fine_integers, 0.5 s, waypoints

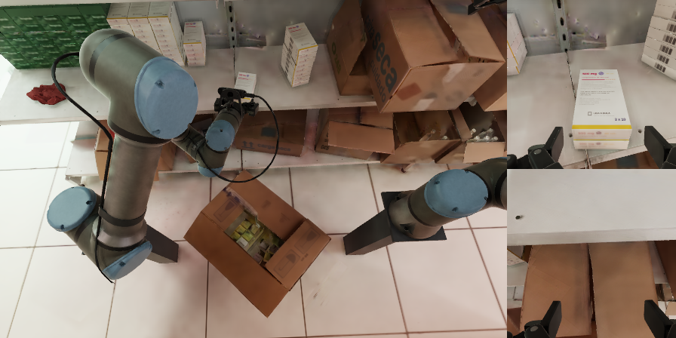R 372 -538 423, 49 1 -87, 0 -100 -1, 88. L 443 62 52, 84 -19 -50, -21 -98 0, 87. Camera -210 27 853, 42 0 -91, -4 -100 -1
37174,-53810,42323,-30338,-2,-7930,8759,44264,6193,5242,26183,-2836,15066,8692

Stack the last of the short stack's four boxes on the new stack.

37174,-53811,42326,-30338,-1,-7931,8760,47594,5499,4512,26175,-2838,15080,8741
